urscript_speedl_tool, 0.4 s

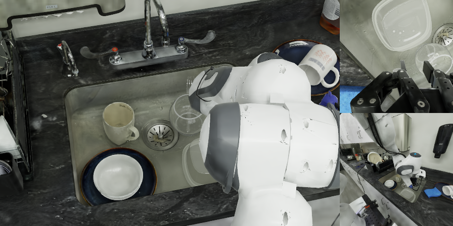R 165 1122 766, -14 96 24, -95 -20 25, 36. Camera 1165, 0 82 58, 100 0 0

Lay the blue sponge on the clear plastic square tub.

speedl(in_tool([-0.093, -0.098, -0.053, 0.13, -0.03, 0.37]), a=5)
rq_move(150)
